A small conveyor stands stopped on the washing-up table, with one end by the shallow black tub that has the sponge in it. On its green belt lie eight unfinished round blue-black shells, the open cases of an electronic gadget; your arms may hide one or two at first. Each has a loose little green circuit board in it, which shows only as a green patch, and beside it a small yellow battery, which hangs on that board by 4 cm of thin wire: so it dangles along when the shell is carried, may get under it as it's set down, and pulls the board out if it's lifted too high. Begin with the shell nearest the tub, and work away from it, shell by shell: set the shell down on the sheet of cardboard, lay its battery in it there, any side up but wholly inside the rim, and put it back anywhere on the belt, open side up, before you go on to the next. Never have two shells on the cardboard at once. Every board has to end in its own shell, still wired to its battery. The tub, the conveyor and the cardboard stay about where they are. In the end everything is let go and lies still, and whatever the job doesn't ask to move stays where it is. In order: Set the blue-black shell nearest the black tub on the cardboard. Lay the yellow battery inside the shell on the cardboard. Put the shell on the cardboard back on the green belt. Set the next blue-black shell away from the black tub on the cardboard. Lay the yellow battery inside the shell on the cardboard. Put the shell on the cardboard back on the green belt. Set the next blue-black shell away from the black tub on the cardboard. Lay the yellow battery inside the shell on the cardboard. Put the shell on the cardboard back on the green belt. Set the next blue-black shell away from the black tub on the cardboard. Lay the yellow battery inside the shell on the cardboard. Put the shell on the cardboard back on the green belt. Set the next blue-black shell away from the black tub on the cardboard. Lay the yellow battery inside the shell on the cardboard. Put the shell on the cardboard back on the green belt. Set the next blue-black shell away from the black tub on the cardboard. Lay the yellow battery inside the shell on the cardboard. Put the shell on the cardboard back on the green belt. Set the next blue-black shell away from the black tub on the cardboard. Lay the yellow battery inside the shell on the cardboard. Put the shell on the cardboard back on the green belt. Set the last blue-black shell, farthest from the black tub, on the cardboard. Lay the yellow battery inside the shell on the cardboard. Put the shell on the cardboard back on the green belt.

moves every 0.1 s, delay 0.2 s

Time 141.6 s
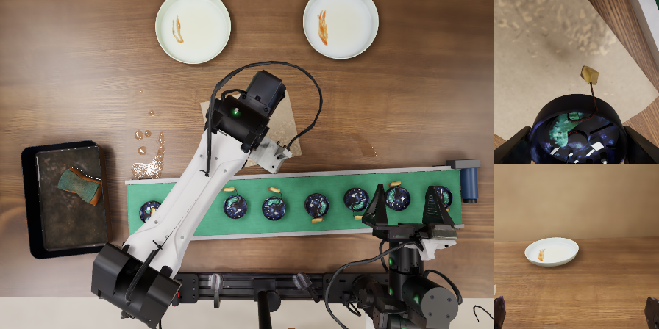C589 R571642244502506600600501498094 L493671266499600500447500415056

L476520527501514499490
L476523521499508499490
L477526514498505500490
L487523506497499499490
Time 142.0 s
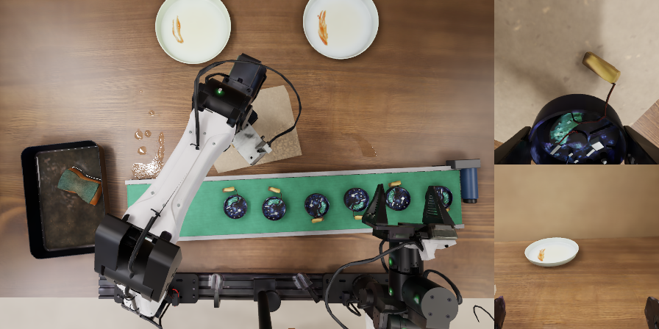C589 R571642244502506600600501498094 L484679276499600501429500429056

L493519500497494499490
L499512497497494499490
L501507497498495499490
L501505498498496499490
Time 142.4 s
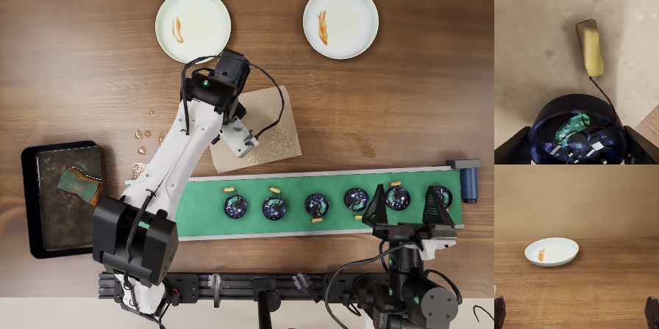C589 R571642244502506600600501498094 L481684277499600500430499429056

L501504498498497499490
L501504498499497499523
L501504499499497499523
L501503498499498499515
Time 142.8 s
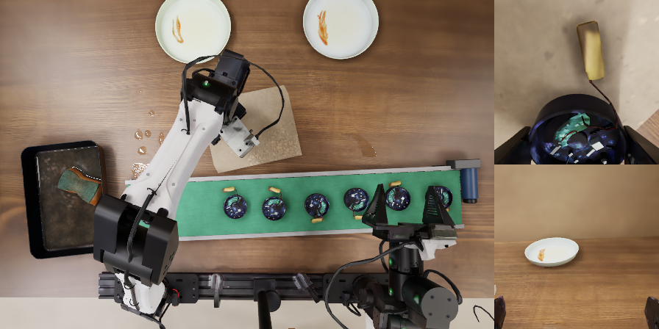C589 R571642244502506600600501498094 L481685277499600499431499428059

L501502499
hold
hold
L503479505503500497500
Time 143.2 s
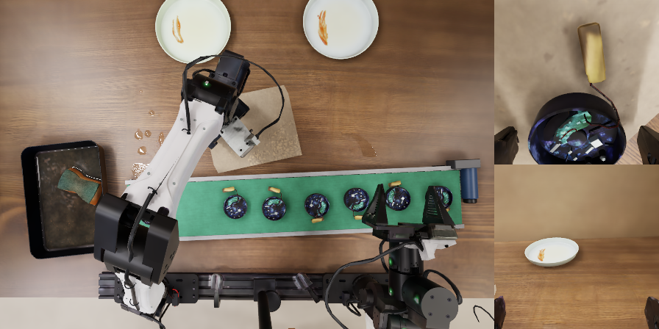C589 R571642244502506600600501498094 L481685277499600499432498426077

L504457510506500496500
L512442507508500496500
L521430505510501496500
L528443491508499497465
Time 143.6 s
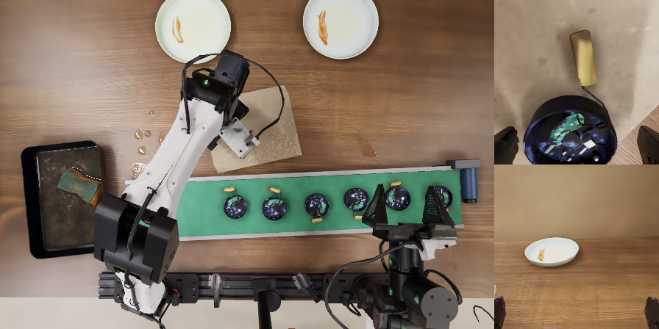C589 R571642244502506600600501498094 L481683276499600496433497426077

L535461479506498497465
L525490483502495499482
L510512491499493500500
L501511498499494500500
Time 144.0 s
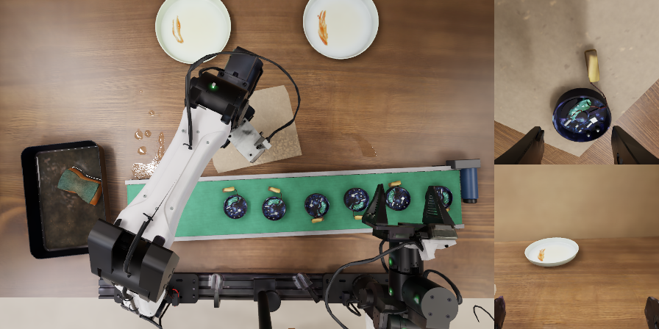C589 R571642244502506600600501498094 L487673273500600499434499425043

L499506500500497501500
hold
hold
hold
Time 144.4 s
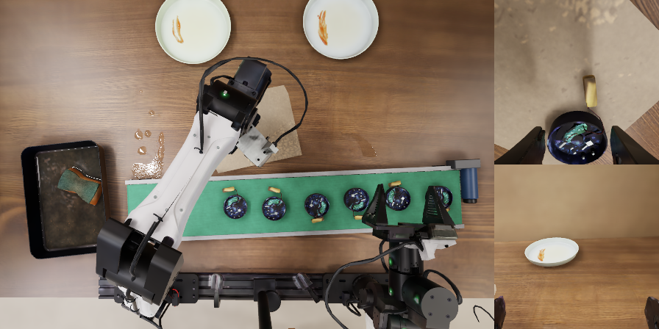C589 R571642244502506600600501498094 L489676271500600498438498422042

hold
hold
hold
hold
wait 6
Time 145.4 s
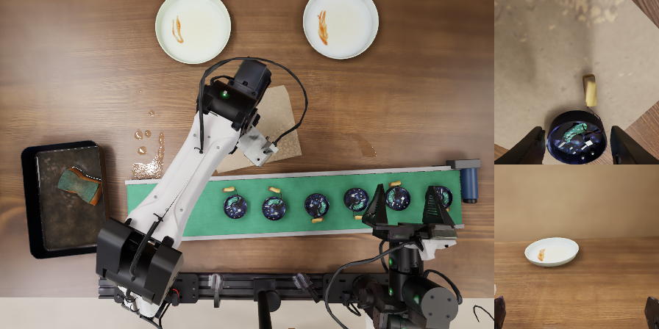C589 R571642244502506600600501498094 L488676271499600498438498422042

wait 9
L506494495503497498491
L512490490505494497491
L510504487503492498495
L510517489502491498500
L500525493499492500500
L492526495496493501500
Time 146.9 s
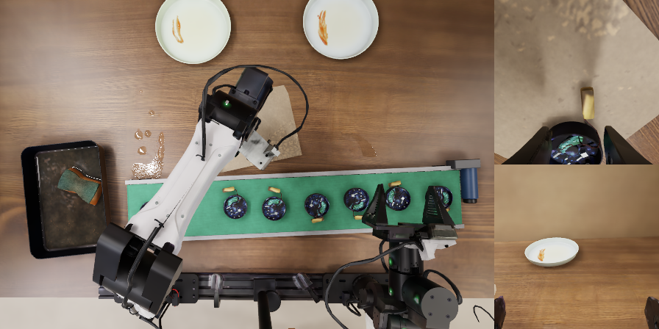C589 R571642244502506600600501498094 L490679269501600501442501419034

L494516499497495501500
L496513498497497501500
L496509498497498501500
L497507499498498501500
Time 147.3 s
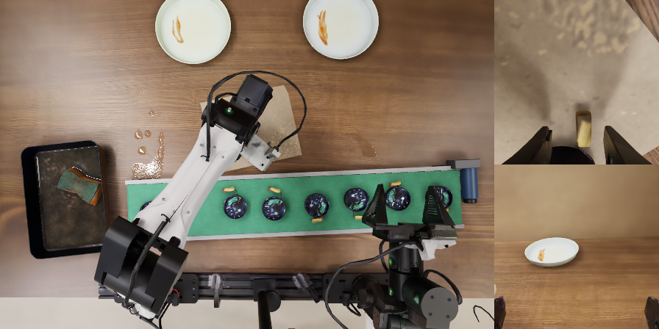C589 R571642244502506600600501498094 L490684267500600500446501416034

L497507499
L497507499
L497506500
L498504500
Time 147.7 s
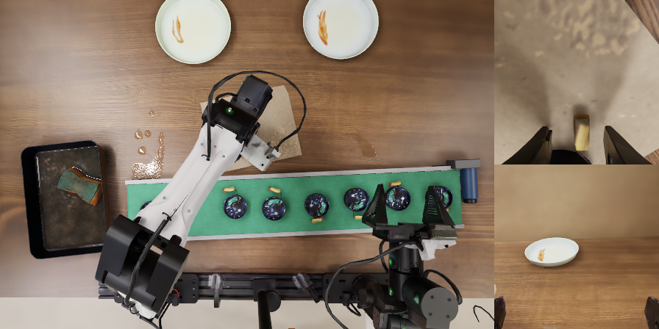C589 R571642244502506600600501498094 L490685267500600500446500416034

hold
hold
hold
L500499500500500499472
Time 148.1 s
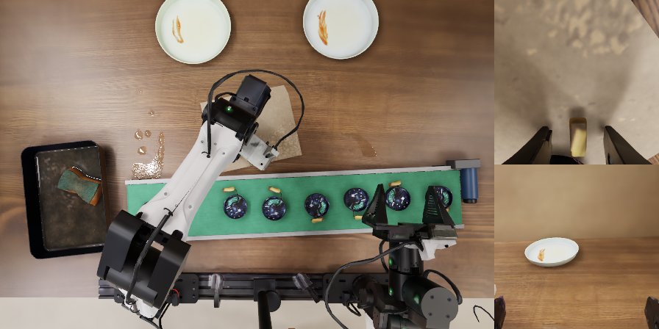C589 R571642244502506600600501498094 L489686267499600498447498415034

L500499500500500499472
L500500500500500499489
hold
hold
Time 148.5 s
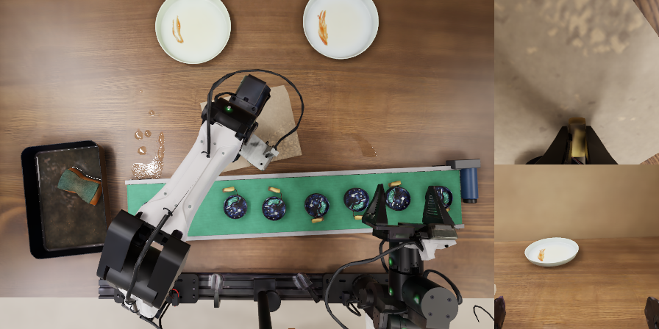C589 R571642244502506600600501498094 L489686267499600499448498415009

hold
L503479505503500498500
L506459510506500496500
L506454513507488496500
L506451518509476495500
L500468519506456496500
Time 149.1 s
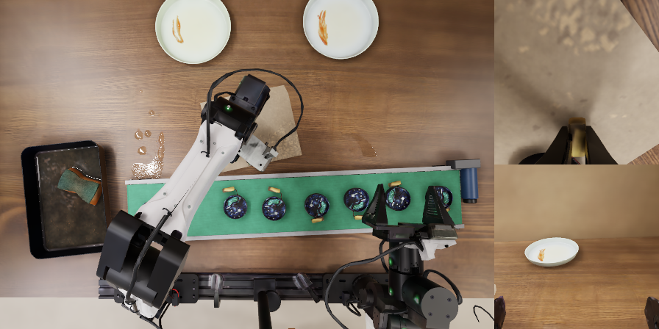C589 R571642244502506600600501498094 L488684266499600497449497414009

L494486519502441498500
L490492521501430498500
L490495524501425498500
L490496522501423498500
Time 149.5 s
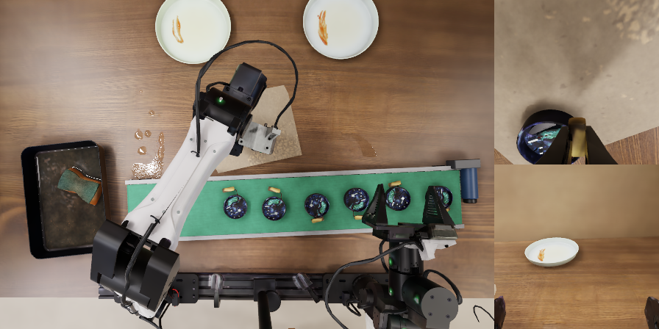C589 R571642244502506600600501498094 L487678271500600500487500401009

L491495523501422498500
L495497521502436498500
L499500521504449497500
L500509509501468499500
